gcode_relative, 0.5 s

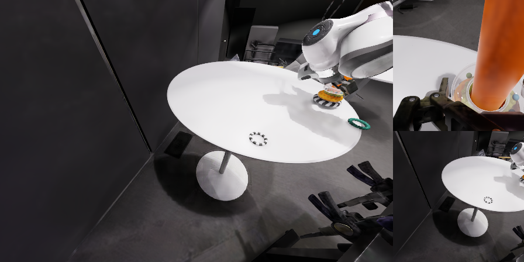R 545 -297 68, -20 -79 -57, -97 25 0, 88. Camera 353 496 329, 62 -30 -73, -43 -90 1

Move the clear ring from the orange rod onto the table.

G91 G1 X0.3 Y-0.1 Z0.4 A0.0 B0.0 C0.0 S47.6
